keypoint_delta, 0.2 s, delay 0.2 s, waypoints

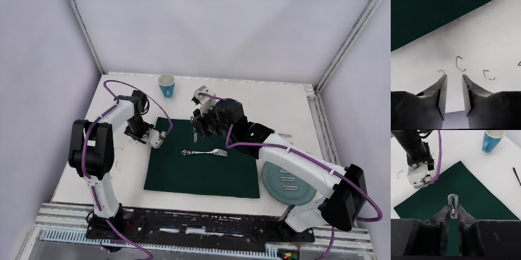R 8 663 464, -66 40 64, 69 0 72, 12. L -239 871 536, 6 100 2, -49 5 -87, 24. Camera 930, 1 84 55, 100 -1 0

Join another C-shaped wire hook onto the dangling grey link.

R500500501504500503494500494 L493522507487498491493502497
